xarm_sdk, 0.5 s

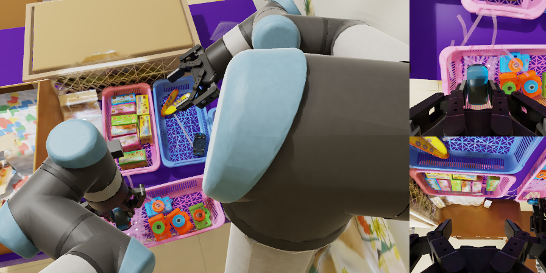R 517 10 184, -14 81 -58, -99 -17 0, 77. L 286 148 82, 0 -2 -100, 18 -98 2, 30. Camera -2 -3 806, 54 -5 -84, -10 -99 0
right.set_servo_cartesian([517.0, 9.5, 183.8, -179.9, 54.8, -80.2])
right.set_gripper_position(774)
left.set_servo_cartesian([286.5, 147.9, 82.3, 178.6, 0.0, 10.5])
left.set_gripper_position(296)

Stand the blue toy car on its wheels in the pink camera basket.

right.set_servo_cartesian([517.2, 9.2, 183.9, -179.7, 54.8, -80.1])
right.set_gripper_position(775)
left.set_servo_cartesian([282.4, 152.7, 78.1, 180.0, 0.0, 10.2])
left.set_gripper_position(146)
